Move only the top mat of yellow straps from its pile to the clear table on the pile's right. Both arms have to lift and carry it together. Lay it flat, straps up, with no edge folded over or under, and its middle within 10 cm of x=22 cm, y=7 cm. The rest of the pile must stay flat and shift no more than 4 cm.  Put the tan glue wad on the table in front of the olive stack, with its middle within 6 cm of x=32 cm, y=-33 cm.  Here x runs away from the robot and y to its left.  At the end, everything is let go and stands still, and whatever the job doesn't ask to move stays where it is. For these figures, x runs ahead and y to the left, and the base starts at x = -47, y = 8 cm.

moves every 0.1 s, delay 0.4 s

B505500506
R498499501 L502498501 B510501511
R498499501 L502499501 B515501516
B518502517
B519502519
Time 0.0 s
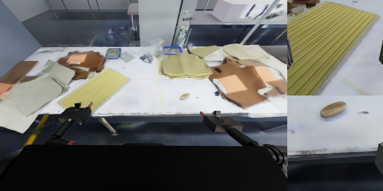C554 R605642315502561579600502496071e616623192 L401643336500538592600500500070e400628197 E500554

B519503519
B519503519
B519503520
B519503519
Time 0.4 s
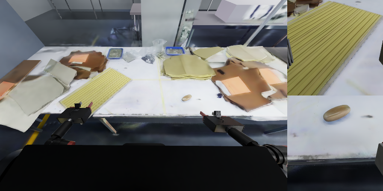C554 R600640315502561579600502496071e611621192 L396641336500538592600500500070e395626197 E500554

B519503519
B519503519
B519503519
B519502519
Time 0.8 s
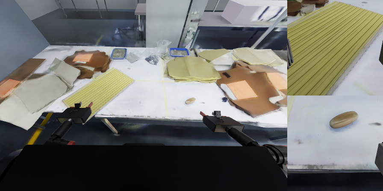C554 R601638318501561579600502497071e612619195 L396639336499538592600500501070e396624197 E500554

B519502520
B519502520
B519503520
B519503519
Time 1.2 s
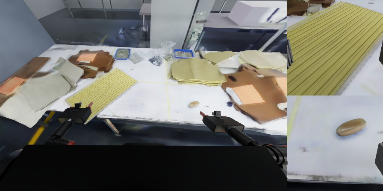C553 R602636316502561579600502495071e612617193 L398637338501538592600500499070e396622199 E500554

B519503519
B519503519
B519503519
B519503520
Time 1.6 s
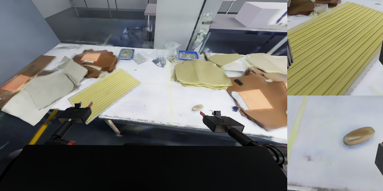C554 R604638315502561579600502496071e614620191 L399639336500538592600500500070e398625196 E500554

B519502520
B519502519
B519502519
B519503519
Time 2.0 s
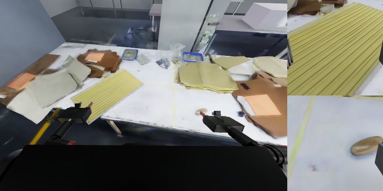C554 R603640318502561579600502497071e614621194 L399641337500538592600500500070e398626198 E500554

B519503519
B519503519
B519503520
B519502520
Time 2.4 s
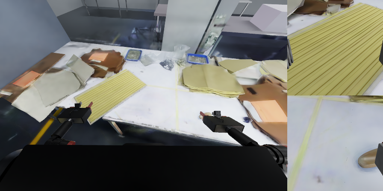C554 R600640318502561579600502496071e611621194 L396641338500538592600500500070e395626199 E500554

B519502520
B519502519
B519503519
B519503519
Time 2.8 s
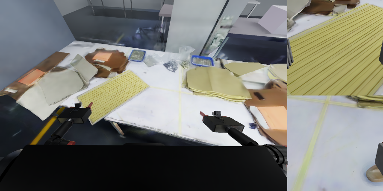C554 R598639314502561579600502496071e609620190 L394640334500538592600500500070e393625194 E500554

B519503519
B519503519
B519502519
B519502520
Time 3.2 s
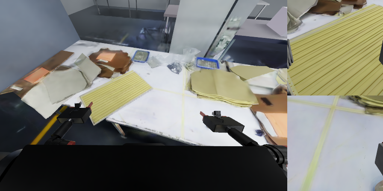C554 R605642316501561579600502497071e616623192 L401643335499538592600500500070e400628195 E500554

B519502520
B519502520
B519503519
B519503519
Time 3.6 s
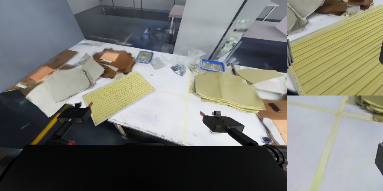C554 R601639318502561579600502497071e613620194 L397639337500538592600500500070e396625198 E500554

B519503519
B519502519
B519502519
B519502519
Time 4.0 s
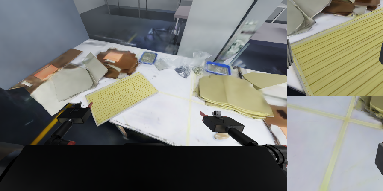C554 R605641319502561579600502497071e616622196 L400642339500538592600500500070e400627199 E500554

B519502519
B519503520
B519503520
B519503520
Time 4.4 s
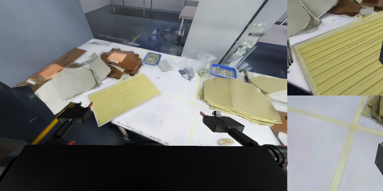C554 R600641322501561579600502497071e612622198 L396642340499538592600500501070e396627201 E500554

B519502519
B519502519
B519502519
B519502519
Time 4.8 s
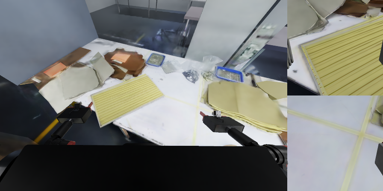C555 R602641314501561579600502497071e614622190 L398642333499538592600500500070e398627194 E500554

B519502519
B519502519
B520502519
B520503520
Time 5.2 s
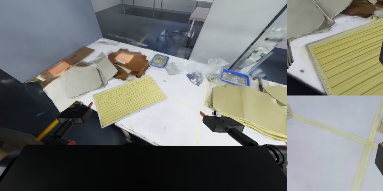C554 R606638319501561579600502497071e617619195 L402639338499538592600500501070e401624198 E500554

B520503520
B519503520
B514502514
B509501508
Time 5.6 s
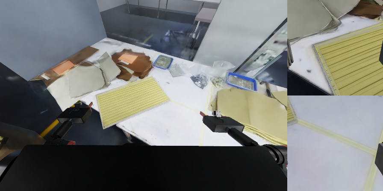C554 R604643320501561579600502497071e616624197 L400644339499538592600500501070e400629199 E500554

hold
hold
hold
hold
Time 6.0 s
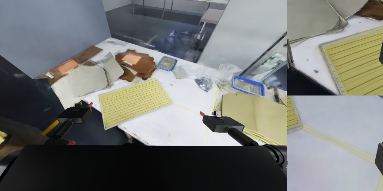C553 R596635318503561579600502495071e605616194 L392636340501538592600500499070e389621201 E500554

hold
R496503503498502501500 L504503499498502501500
R492506506497504502500 L508506498496504503500
R490506508497505503500 L509507498495505504500
R490506508497505503500 L509507498495505503500
R490506507497504502500 L508506498496505503500
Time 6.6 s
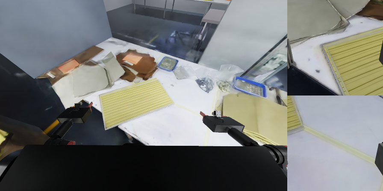C553 R596635318503562578600502494071e604617195 L392636340501539592600500498070e389621201 E500554

R490506507496504502494 L508506498496505503494
R490507507496505503494 L508506498495505503494
R490506508497505503500 L508507498495505503500
R490507507497505503500 L509507498496505503500
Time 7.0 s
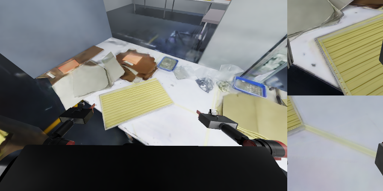C553 R592638321506565575599505488071e596623203 L396639339506545589600505491070e383621204 E500554

R490506507497505502500 L508506498496504503500
R490506507496505502500 L508506498495504503500e482500513
R490506507496505503500 L508506498495505504500e480500515
R489506507497504503500 L508507498496505504500
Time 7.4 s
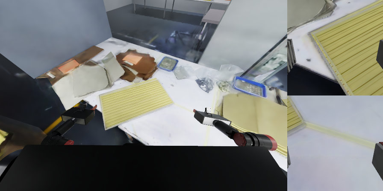C553 R588641323509570571598508480066e587627211 L399642338510551585598508484066e377622207 E500554

R489507507497504502500 L509507499496505503500
R491506507497505502500 L508506499496504503500
R491506507497505502493 L508506498496504503494
R490507507496505503493 L508507498495505503494e487500517
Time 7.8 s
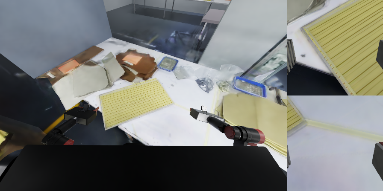C553 R584644326511574567596510473066e579629219 L403644337512557581597512477066e372622212 E500554

R489507507496504503500 L508507498495505503500e486500519
R489506508497504502500 L508506498495505504500
R490506507497505502500 L508506498496505503500
R490506506496505503500 L508505499496505503495
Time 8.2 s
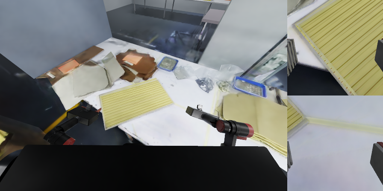C553 R581647329513577562593512465062e572629225 L406647336515563576594514470062e369623217 E500554

R490506507496504503500 L508507498495504503495
R490506507497505502500 L508507498495504503500
R490507507497505502500 L508506498495505504500
R490506507497504502500 L508506499496505503500
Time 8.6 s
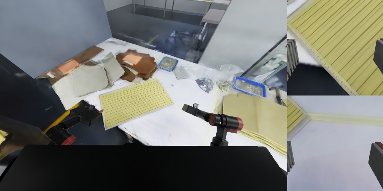C553 R576650332515581557590513458060e566628231 L410650335517569570591516462060e365623224 E500554

R490506507496504503493 L508506499496505503500
R490507507496505503493 L508506498496505503500
R490507507497505502500 L508506498496505503500
R489506507497505502500 L509507498495505503500
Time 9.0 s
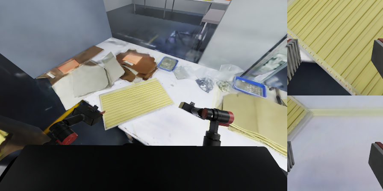C553 R573653335515584551586514451060e561627237 L413653334518575564587518455057e364623232 E500554

R490506506496504502500 L508506499495504503500
R490506506496504503500 L508505499496504503494
R490506507497505503500 L508506498496505503494
R490506508497505502500 L508507498495505503500e498498519
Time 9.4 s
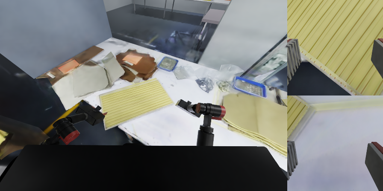C553 R568656338516588546582514444054e557625243 L417656333519579558583518447057e363624238 E500554

R490506507496504502500 L508507498495505504500e500498520
R491506507497504502500 L508505499496504503500
R491506507497505502493 L508505499496504503495
R490507507496505503493 L508506498496505503495
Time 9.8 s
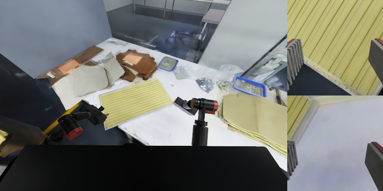C553 R564658341515590540577514438054e554623248 L420659332519584551578518440053e364624245 E500554

R489506507496505503500 L508506498496505503500
R490506507497505502500 L508507498495505503500
R491506507497504502500 L508506499495504503500
R491506506496504502500 L508506499496504503500
